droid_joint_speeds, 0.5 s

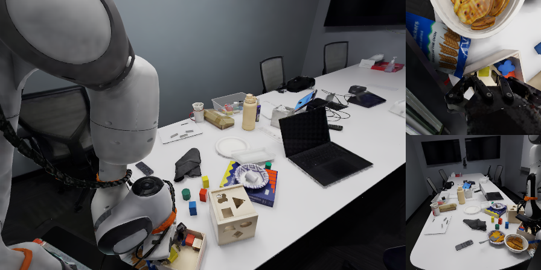R joints -31 32 -1 -169 1 200 78, 223 -141 35, -1 0 -100, 93 -37 -1, 47. Camera 33 -380 683, 76 35 -55, 38 -92 -7

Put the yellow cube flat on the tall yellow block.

[0.00, 0.01, 0.00, -0.01, 0.01, 0.05, 0.00, 0.92]
